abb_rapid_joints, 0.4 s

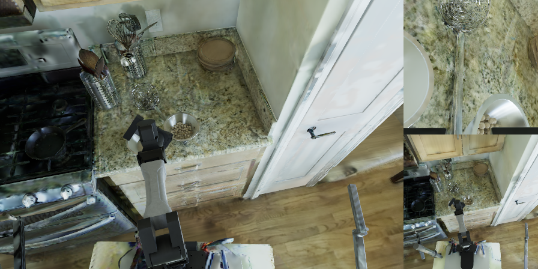R joints 13 85 65 -16 10 -47, 426 32 118, 82 0 -57, 46 -59 66, 5. Camera -88 -86 966, 52 -1 -86, -2 -100 0
MoveAbsJ [12.6,85.2,65.2,-15.7,10.2,-46.6], vmax, fine, tool0;
g_MoveTo 5.0;

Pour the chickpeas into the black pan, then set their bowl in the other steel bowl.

MoveAbsJ [21.3,80.6,63.2,-15.6,11.5,-47.1], vmax, fine, tool0;
g_MoveTo 0.0;
